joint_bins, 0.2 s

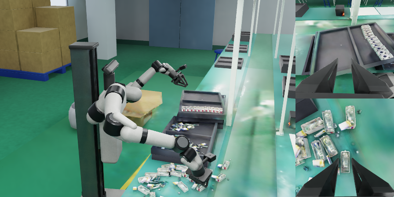R joints -49 71 -49 -95 35 33 -48, 527 -335 24, 27 35 -90, 78 -62 -1, 34. L joints 18 62 74 -115 25 66 -76, 430 531 214, 78 -21 -59, -26 -97 0, 34. Torso joints 360. Base. Camera 434 -1569 875, -12 93 -34, 99 13 0

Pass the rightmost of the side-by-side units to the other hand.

130 127 128 129 127 127 129 97 125 125 122 120 135 124 126 97 128 128 128 128
